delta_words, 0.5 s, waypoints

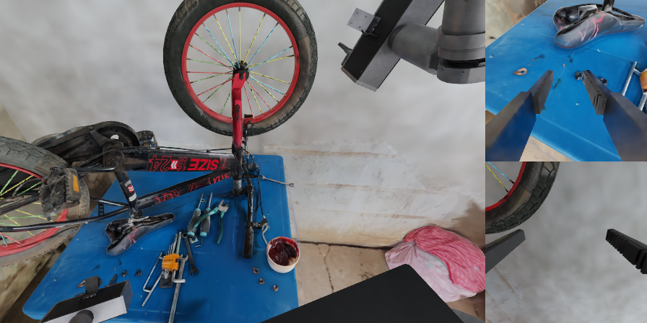R 237 67 556, 1 0 100, 34 -94 -1, 92. L -381 674 305, -27 62 74, 94 0 34, 34. Base. Head -19 38. Camera 748, 0 62 78, 100 0 0

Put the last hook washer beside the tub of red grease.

R right 0 tipaway 0 close 1 L left 91 down 21 near 3 ccw 15 open 5 E500500
